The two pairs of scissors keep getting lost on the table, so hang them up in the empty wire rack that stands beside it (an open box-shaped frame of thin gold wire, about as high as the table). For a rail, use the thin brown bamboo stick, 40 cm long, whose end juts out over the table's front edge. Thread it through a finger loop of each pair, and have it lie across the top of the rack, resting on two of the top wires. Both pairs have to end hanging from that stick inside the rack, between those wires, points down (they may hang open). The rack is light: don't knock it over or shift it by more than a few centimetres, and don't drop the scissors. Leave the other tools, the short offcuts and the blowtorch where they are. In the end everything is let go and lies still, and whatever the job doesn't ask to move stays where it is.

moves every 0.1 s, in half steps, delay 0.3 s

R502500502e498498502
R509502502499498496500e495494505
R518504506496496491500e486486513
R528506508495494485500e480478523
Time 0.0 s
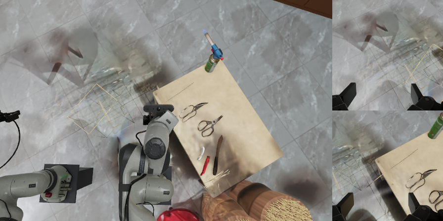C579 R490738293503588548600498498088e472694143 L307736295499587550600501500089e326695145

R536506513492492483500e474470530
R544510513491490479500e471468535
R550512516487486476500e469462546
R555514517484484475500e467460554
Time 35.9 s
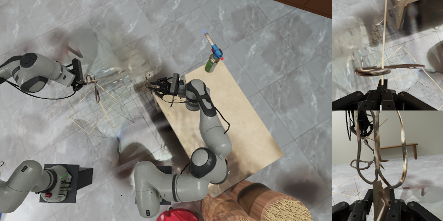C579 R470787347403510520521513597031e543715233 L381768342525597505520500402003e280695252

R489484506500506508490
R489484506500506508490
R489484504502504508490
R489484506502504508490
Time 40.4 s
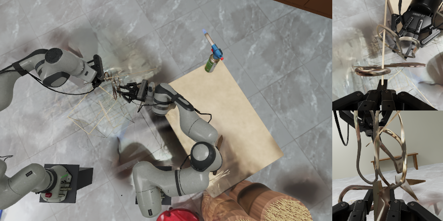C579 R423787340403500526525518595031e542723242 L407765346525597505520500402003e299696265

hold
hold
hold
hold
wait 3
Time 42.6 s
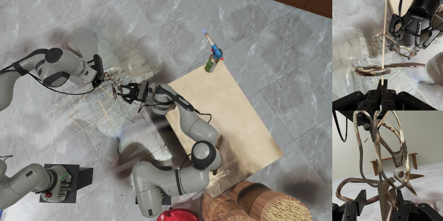C579 R423791341404500526526518595053e543726242 L407765346525597505520500402003e299695264

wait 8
R528502504 L471500496
R555504509 L441500490
R555502509 L441498490
R554502505 L446498487500502498498
R553508507 L453500483500506498498
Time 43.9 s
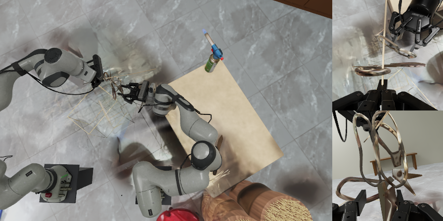C579 R426791341404500527526518595053e543725242 L404766346525597505520500402003e297695263

R547506508 L459500488
R551502507 L454500487500514498498
R553508507 L461502482500522498498
R547504508 L468500486500516498498
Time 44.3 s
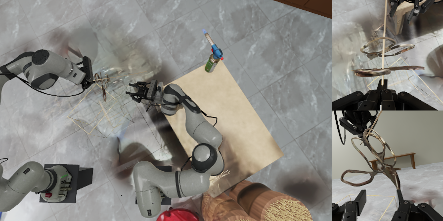C579 R438791343404499527526518595053e544723238 L392765343525597505519500402003e288695258

R552502505 L461500490502520498498
R552508505 L463504481500530500498
R547506508 L474502485498522498498
R551502507 L465502489499522496498
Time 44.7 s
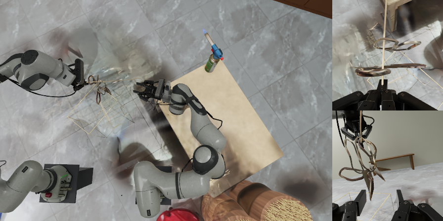C579 R448792345404499527526518595053e545723236 L383766341527596501504500400003e280698255

R553508507 L462502484500530498498
R547506508 L468502484500522500498
R552504505 L467500489500522498498
R553508507 L466504483502530498498
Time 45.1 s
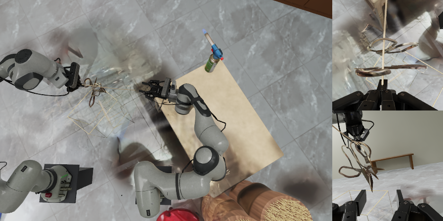C579 R459792347404500527526518595053e546723234 L376767337527596495483499401003e274701254

R547506510 L468502486500520498498
R521502502 L463506488500520498498
R491506498 L464510483500530500498
R494504501 L462524484500530500498
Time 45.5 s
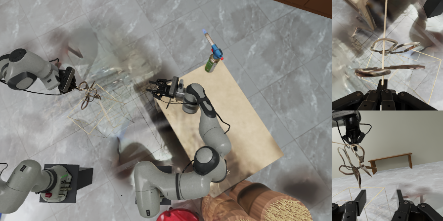C579 R469793348404499527526518595053e546723233 L369767335527596491469499405003e270705252

L461536488500524498498
L473556489500518498498
L484568491500514500498
L493548497502508500498
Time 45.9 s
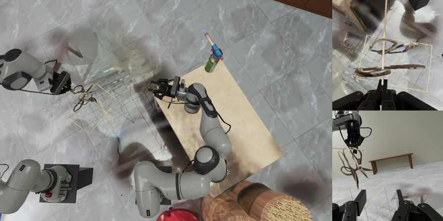C579 R470793348404499526526518595053e547724234 L361771332525596486451500413003e266709251

L500546500
L498554502
L498574500500502500498
L504574501
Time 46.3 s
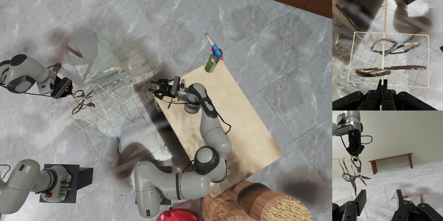C579 R470793349404499526526518595053e547724233 L358783330524596483444500417003e262715251

L503568503
L503570503
L504546501
L505546503
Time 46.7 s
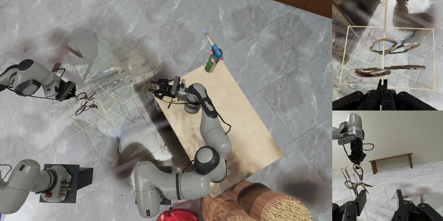C579 R470793348404499526526518595053e547724233 L357798330524596483443499418003e261719252

L502556502
L502574502502500502498
L506552501
L505534503
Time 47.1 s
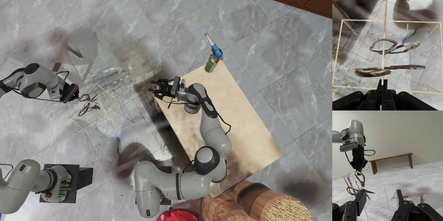C579 R470793348404500526526518595053e547724233 L357809330523596483443499418003e260723254

L502530502
L502538502
L504532501
L503520503
